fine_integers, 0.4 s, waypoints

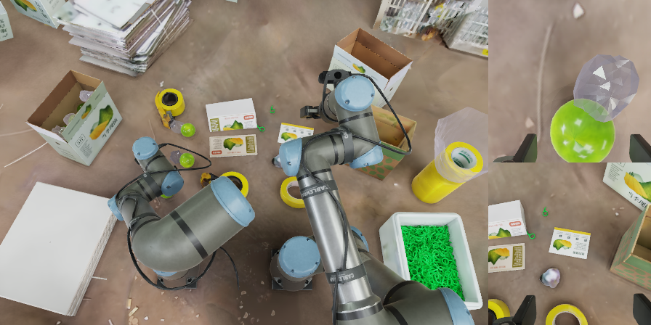R 371 -266 421, 46 -1 -89, 0 -100 1, 87. L 290 275 51, 1 0 -100, 56 -83 0, 80. Camera -231 -43 1269, 46 1 -89, 1 -100 -1
37102,-26560,42129,30480,-18,7363,8701,28963,27464,5053,-30009,-9286,-131,8009

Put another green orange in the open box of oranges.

37102,-26560,42131,30480,-18,7363,8698,28940,27435,1478,-30020,-9279,-103,7978
